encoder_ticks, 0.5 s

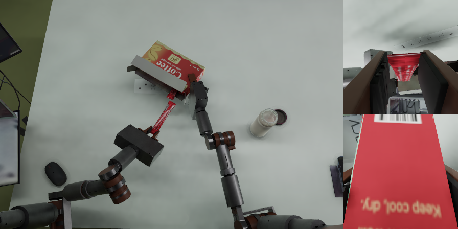R joints -84 106 91 -88 -10 14 91, 641 -108 122, 96 21 -16, -18 5 -98, 42. L joints -101 -100 159 -119 29 97 142, 404 36 166, 64 -38 -67, 53 85 2, 24. Camera 79 -39 1191, 36 1 -93, 1 -100 0
1097,3251,3086,1045,1929,2202,3086,42,896,913,3852,689,2378,3150,3665,24

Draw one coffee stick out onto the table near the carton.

1112,3234,3075,1061,1917,2269,3155,40,956,922,3854,680,2419,3114,3682,21
